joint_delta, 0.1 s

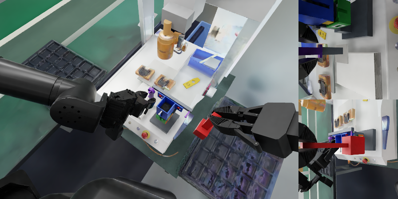R joints 61 -106 -110 -128 65 -73 -11, 324 -135 355, 27 63 -73, -92 39 -1, 10. L joints 55 132 51 -138 -49 -2 -52, 428 67 152, 63 -26 -73, 38 92 0, 29. Camera 160 -9 711, 42 12 -90, 26 -96 0

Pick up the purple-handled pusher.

R500500500500500500500490 L511509498514494504506499
